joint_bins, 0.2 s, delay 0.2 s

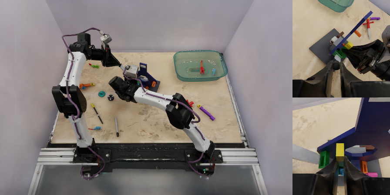R joints 58 132 112 -23 71 43, 418 72 152, 92 -30 -25, -31 -95 0, 10. L joints 1 117 116 -56 65 34, 452 167 254, 23 -91 -35, -87 -36 35, 13. Camera -155 12 954, 48 0 -87, 0 -100 0

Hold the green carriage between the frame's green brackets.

128 126 123 134 128 125 0 128 127 124 130 128 128 0
